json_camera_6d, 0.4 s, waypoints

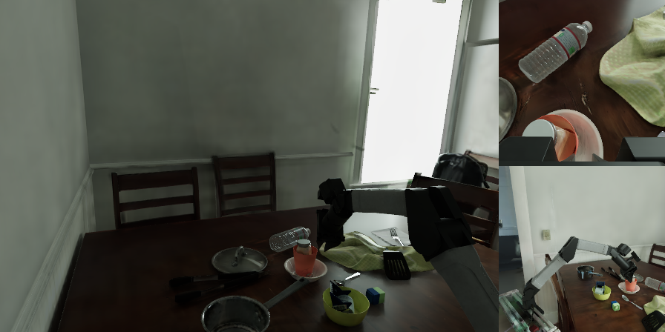R 229 259 1026, -11 55 83, 98 17 1, 19. Camera 572, 3 -98 -22
{"arm": {"position": [0.229, 0.259, 1.026], "rotation": [0.137, -0.818, 0.559, 0.985, 0.173, 0.011], "gripper": 0.019}}

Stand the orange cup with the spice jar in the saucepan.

{"arm": {"position": [0.219, 0.277, 1.052], "rotation": [0.132, -0.828, 0.545, 0.984, 0.177, 0.030], "gripper": 0.019}}
